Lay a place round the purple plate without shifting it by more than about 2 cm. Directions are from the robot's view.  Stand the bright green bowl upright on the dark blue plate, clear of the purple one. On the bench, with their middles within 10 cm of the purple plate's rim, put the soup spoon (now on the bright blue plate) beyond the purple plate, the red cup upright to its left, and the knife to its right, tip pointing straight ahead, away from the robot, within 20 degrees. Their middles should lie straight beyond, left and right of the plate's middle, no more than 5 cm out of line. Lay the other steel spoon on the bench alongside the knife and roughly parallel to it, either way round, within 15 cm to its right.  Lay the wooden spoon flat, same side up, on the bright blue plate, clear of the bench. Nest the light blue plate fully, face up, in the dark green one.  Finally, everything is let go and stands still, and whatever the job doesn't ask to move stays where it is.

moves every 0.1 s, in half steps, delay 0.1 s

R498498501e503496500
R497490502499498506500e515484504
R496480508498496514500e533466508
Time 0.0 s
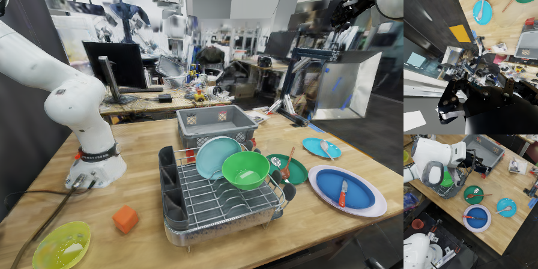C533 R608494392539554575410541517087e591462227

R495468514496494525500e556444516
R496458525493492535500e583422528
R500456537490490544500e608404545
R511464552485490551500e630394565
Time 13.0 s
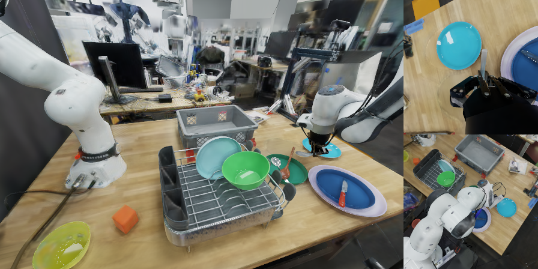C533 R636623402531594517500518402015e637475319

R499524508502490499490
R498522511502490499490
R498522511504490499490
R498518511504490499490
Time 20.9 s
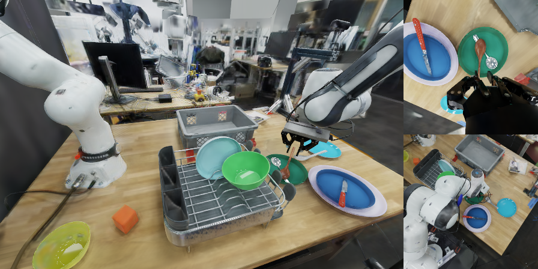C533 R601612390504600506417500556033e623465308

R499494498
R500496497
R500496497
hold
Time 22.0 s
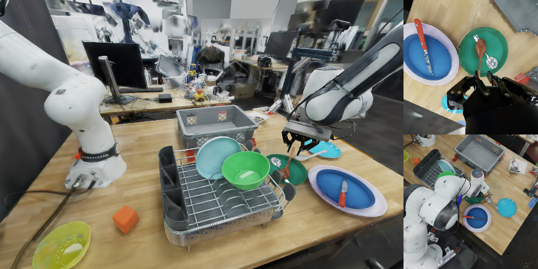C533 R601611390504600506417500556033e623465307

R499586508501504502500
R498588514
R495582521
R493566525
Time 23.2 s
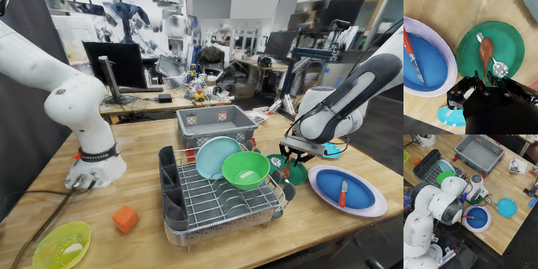C533 R602626389504600505418500557033e620474314

R494518519
R495518516501502502466
R494514512498500501466
R495508506498500501469
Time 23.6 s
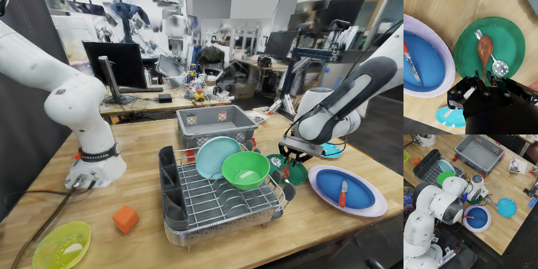C533 R602628390504600506418500558026e620476315

R497502502498500501478
R499498498500500500487
R499496496500500500490
R501496494499500498490
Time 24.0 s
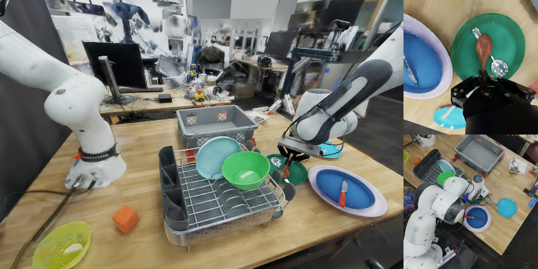C533 R601629392503600506419499558010e620477316

R501496494499500498490
R501496494
R501496494
R501496494
R501496494
R502470496
R502442496
R505414496
R506396495
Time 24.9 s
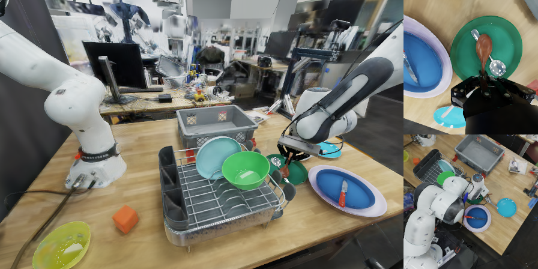C533 R600626392503600506419499558010e621476315

R509416488
R513446483
R514474482
R515492484
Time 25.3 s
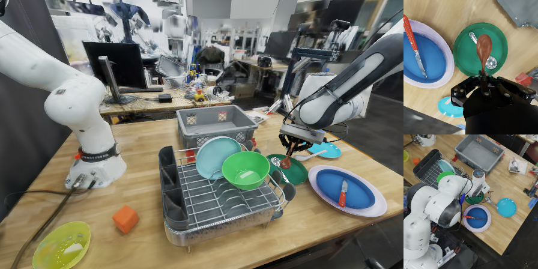C533 R599615393503600506419499558010e622469311

R513496488
R511494492
R508492494
R505492496
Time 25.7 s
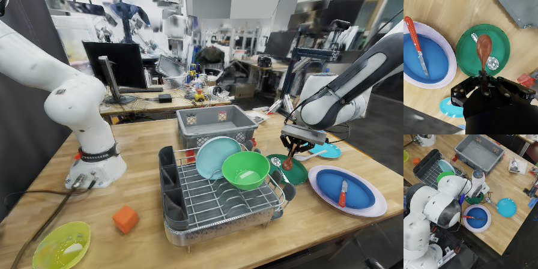C533 R601616391504600505419500558010e622468310

R503492498
R503496500
hold
hold
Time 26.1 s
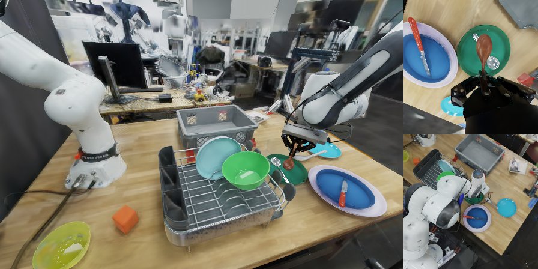C533 R601614391504600505419500558010e622467309

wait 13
R524502519
R549502533500500503490
R570502548
R580502558498500504490
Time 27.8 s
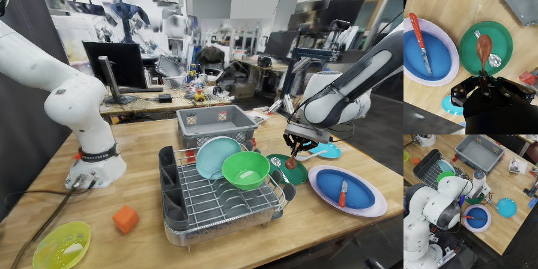C533 R605614392504600506419500558010e624467310

R578504562
R568506559494498505490
R562506556494500505490
R559506556492500506490
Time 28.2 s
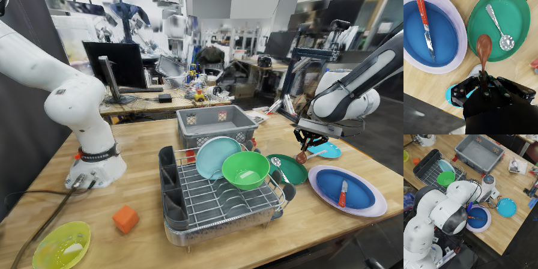C533 R620614401505600507418500558010e631469313

R556506556492500506490
R558506554490500507490
R559506556492500509490
R557506557492500509490
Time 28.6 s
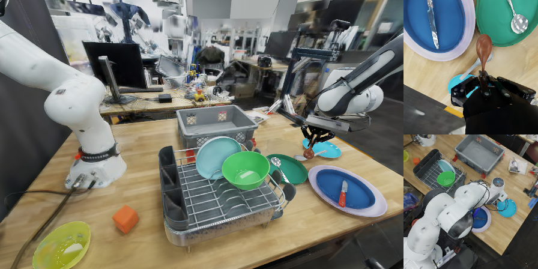C533 R632614408505600506418501557010e636472317

R558506559493502508490
R558506559493502508490
R556508558492500509490
R557508560493500510490
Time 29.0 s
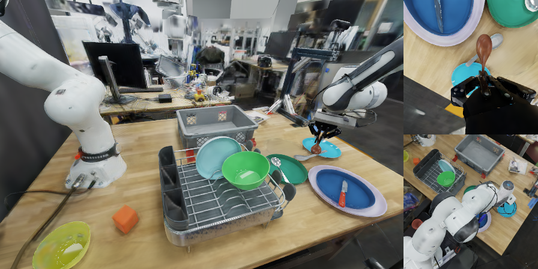C533 R645614416505600504418501558010e642477320

R558508562493500510490
R556508563493500510490
R556516563494500509490
R551522562494500509490
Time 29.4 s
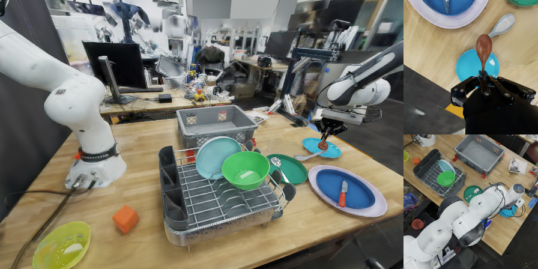C533 R656614422504600503418502558010e647482323

R531524549496502511490
R513538538496502511490
R499546528496500511490
R491550524496500511490
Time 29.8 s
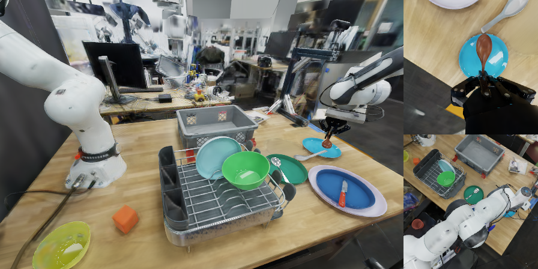C533 R666617429503600502418502558010e652490326

R484538519497500510490
R483532515497500510490
R482526513497500510490
R481522511497500510490
